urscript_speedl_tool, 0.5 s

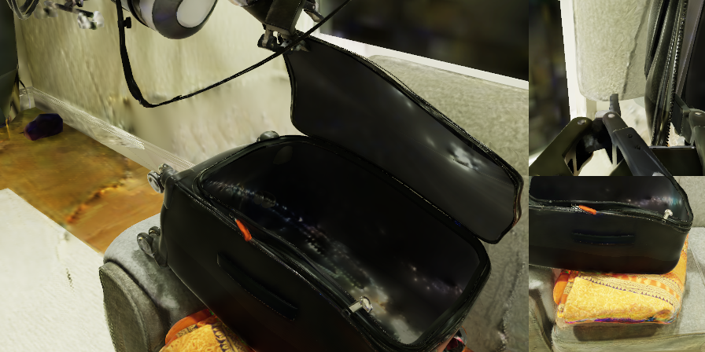R 77 253 966, 57 59 57, -41 81 -43, 48. Camera 907, 0 48 88, 100 0 0

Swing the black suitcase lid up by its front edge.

speedl(in_tool([0.006, -0.070, 0.047, 0.00, 0.00, 0.00]), a=5)
rq_move(115)
